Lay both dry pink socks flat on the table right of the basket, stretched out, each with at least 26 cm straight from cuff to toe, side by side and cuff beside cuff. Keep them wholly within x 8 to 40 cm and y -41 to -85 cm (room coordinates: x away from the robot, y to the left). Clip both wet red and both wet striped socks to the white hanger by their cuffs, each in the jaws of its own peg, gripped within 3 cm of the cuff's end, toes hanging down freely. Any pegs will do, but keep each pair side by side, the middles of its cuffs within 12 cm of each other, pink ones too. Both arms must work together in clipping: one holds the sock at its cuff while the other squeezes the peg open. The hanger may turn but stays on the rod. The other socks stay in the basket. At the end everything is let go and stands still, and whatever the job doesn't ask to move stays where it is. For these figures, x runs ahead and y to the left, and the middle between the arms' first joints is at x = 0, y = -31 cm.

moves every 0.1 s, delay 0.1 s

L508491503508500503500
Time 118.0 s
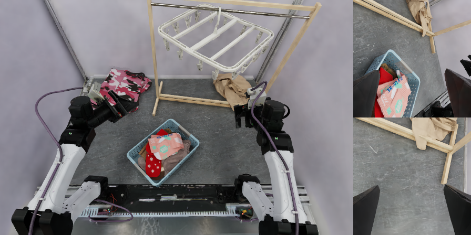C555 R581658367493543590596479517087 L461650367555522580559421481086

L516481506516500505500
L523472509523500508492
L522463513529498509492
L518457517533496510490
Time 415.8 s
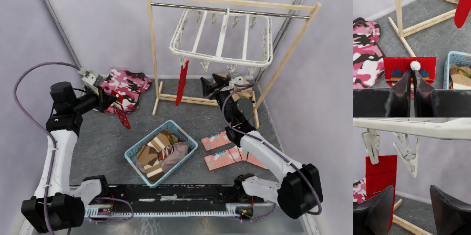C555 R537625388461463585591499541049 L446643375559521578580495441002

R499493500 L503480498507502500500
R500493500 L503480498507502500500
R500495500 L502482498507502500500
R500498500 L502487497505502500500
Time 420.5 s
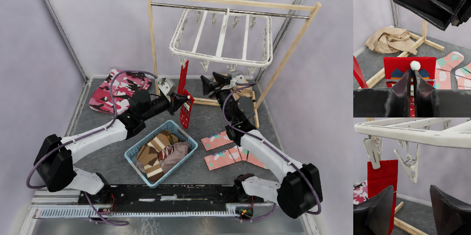C555 R537623388461462584591500542049 L521640374585492552552501415002

L536473520507499488500
L534474518506499488500
L527477521505500489500
L518478522504500490500
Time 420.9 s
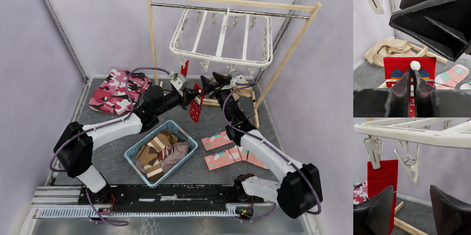C555 R537623388461462584591500542049 L532639381584486552553502415002

L512477522504500490500
L508477515504501491500
L500479512503501492500
L497481509503501493500
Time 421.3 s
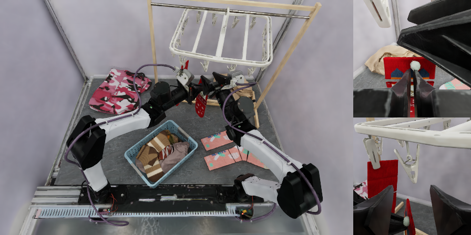C555 R537623388461462584591500542049 L535638388583483553554502416002

L496480508502502494500
L496481507502502494500
L497484506502502494500
L498487505501502495500
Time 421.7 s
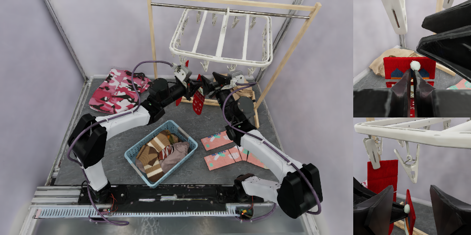C555 R537623388461462584591500542049 L533636391582481553555502416002

L499488505501503495500
L499487504501503495500
L500486502501502495500
L501486499501502495500
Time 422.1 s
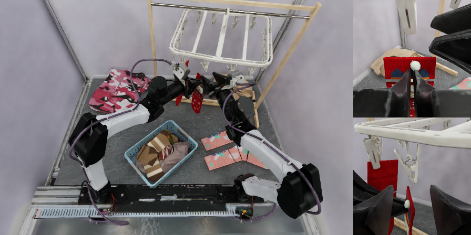C555 R537623388461462584591500542049 L532636394583481553554501416002

L503486497501502495500
L503487497501502496500
L503488497501502496500
L503488497501502496500
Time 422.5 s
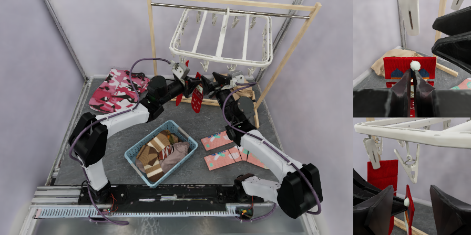C555 R537623388461462584591500542049 L532636394583480553554501416002

L502490497501502496500
L502493498501502497500
L501495498
L501497499
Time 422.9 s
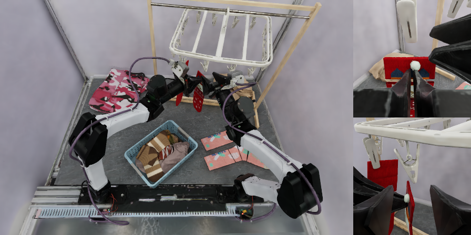C555 R537623388461462584591500542049 L533633393583478551552500415002

hold
hold
hold
hold
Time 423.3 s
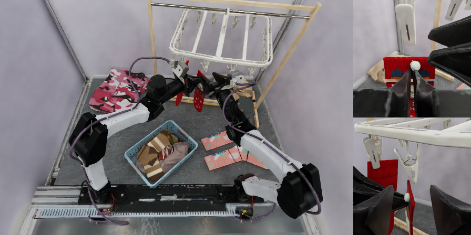C555 R537623388461462584591500542049 L533633393583477551552500415002

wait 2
R497493503
R494486506
R491480509
R489473512
R488474513
R487479514
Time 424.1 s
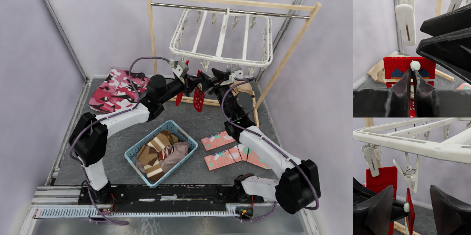C555 R536619391461461584591500542049 L533633393583477551552500415002

R489488510
R490491510
R491490508
R491487508
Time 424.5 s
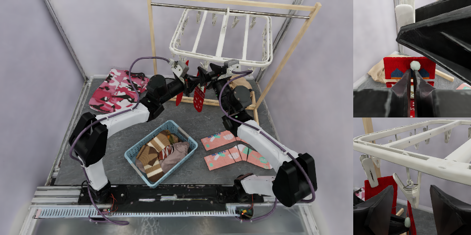C555 R534617395461462584591500542049 L533633393583477551552500415002

R492487506
R494490503
R495491501
R496491500501499499460
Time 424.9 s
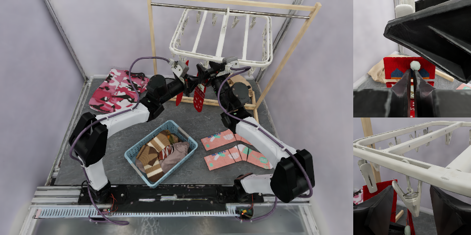C555 R533616397461462584591500542049 L533633393583477551552500415002

R496491500501499499460
R496491500501499499460
R496492499501499499482
R497495499500500499482
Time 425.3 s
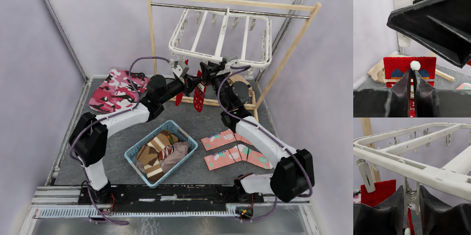C555 R532615397461462584591500542019 L533633393583477551552500415002

R499496499501500500482
R500498500500496500490
R501499501500492500490
R502500501500490500490 L500498500
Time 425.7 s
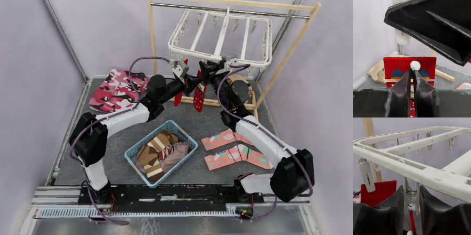C555 R532614397459462583590499544019 L533633393583477551552500415002

R501501501500488500490 L499495501
R501501501499489501490 L499492501
R501501501499491502490 L499493501
R501499500500494502490 L499497500
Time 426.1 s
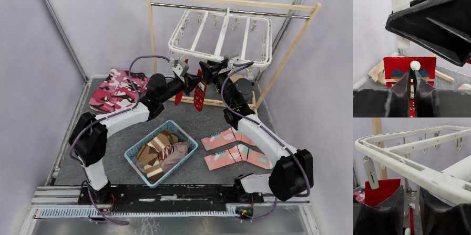C555 R532615398452463579586498551018 L533631393583476551552500415002

R501497499500496502490
R501497499500497502490 L498501500
R501497499500498502490
R501497499
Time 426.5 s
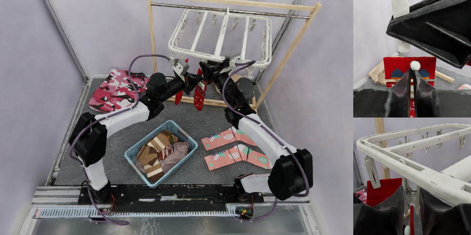C555 R532615398450463578584499554018 L533631393583477551552500415002

R501497499
R501497500 L498499500
R501498500 L498499500
R501498500 L499498499
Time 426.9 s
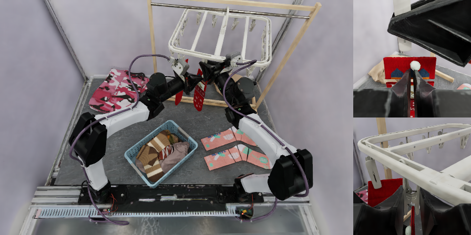C555 R532615397449463578584500555018 L533631393583477551552500415002

R501498500 L499498499
R501499501 L500498498
R502499501 L500498498
R501499501 L500498498
L500498498
L500498498
L500498499
L500499499
hold
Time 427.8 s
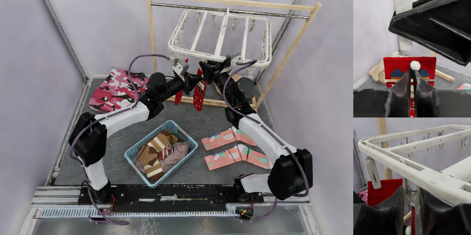C555 R532614397449462577583500555018 L533631393583477551552500415002

L500499499
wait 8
L498499502
L496497504
L494496506
L492494509
L491493511
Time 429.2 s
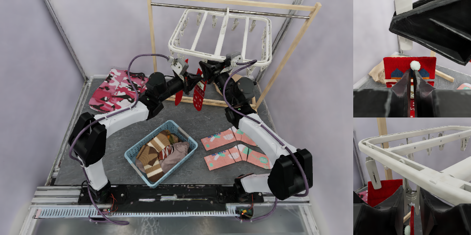C555 R532614397449462577583500555018 L532631394583478551552500415002

L492491510
L495488507
L498487505
L500486503
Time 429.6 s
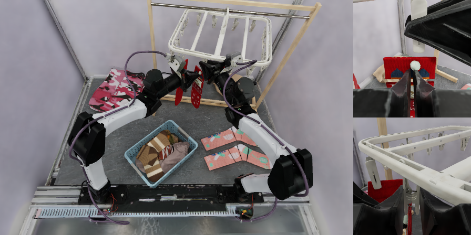C555 R532614397449462577583500555018 L530629396583477551552501415002

L500485503
L499486503
L499486503
L499490503
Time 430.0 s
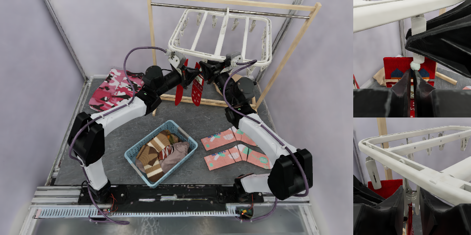C555 R532614397449462577583500555018 L530625396583477550552501415002

L499493503
L499496503
L499496503
L498496502
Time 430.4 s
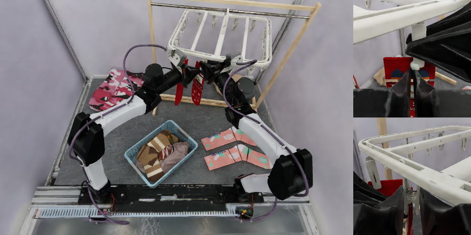C555 R532614397449462577583500555018 L530624396583478550552501415002

L499497502
L499498502
L500498501
hold
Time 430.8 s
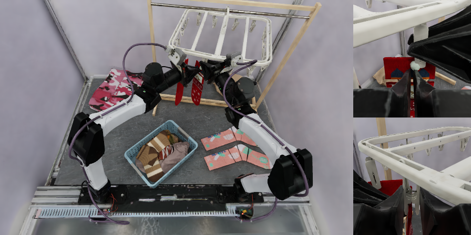C555 R532614397449462577584500555018 L530623397583478551552500415002

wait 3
R500501500500500500523
R500501500500500500523
R500501500500500500521
hold
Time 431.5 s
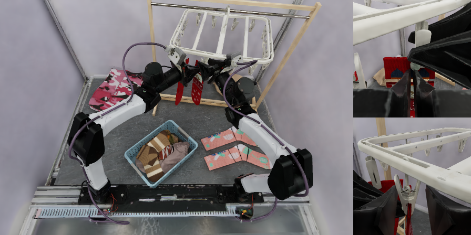C555 R532614398450462578584500554039 L530622397583477551552500415002

hold
L500502501
L500502501
R503505493 L500502501
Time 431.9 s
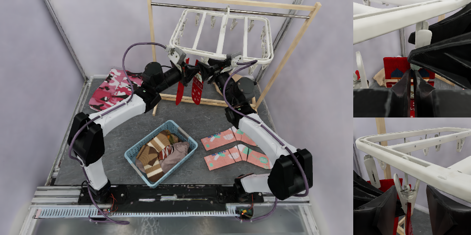C555 R532614398450462578584500554039 L530622397583477551552500415002

R508510487 L500502501
R511513482 L500503501
R512514480 L500503501
R510510481 L500504501
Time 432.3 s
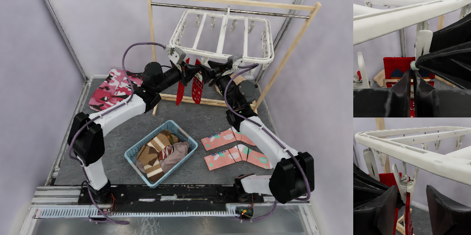C555 R535616394451462578585500553039 L530622396583476550552500415002

R505508486 L500504501
R504511489 L500504501
R503513491498497499500 L500504501
R503515491498497499500 L500504501
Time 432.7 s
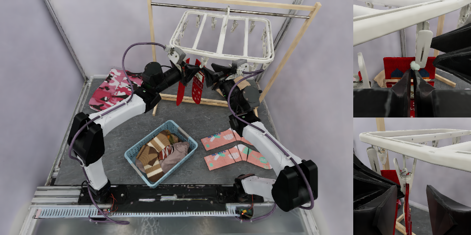C555 R537616391452461578585500552039 L530622397583476550552500415002

R503513489498497499500 L501504501
R502513488499497500500 L501504501
R501512489499497500500 L501504500
R500511492498497500500 L501504500
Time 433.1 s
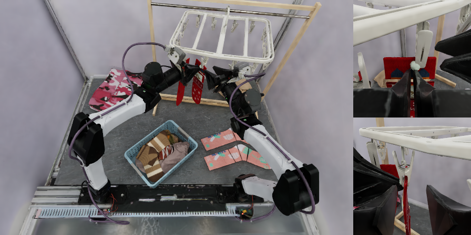C555 R538618389452460578585499552039 L530622397583476550552500415002

R499509495498497500500 L501504500
R498509495498497500500 L500504501
R498509496498497500500 L500504501
R498509496498497500500 L501504500
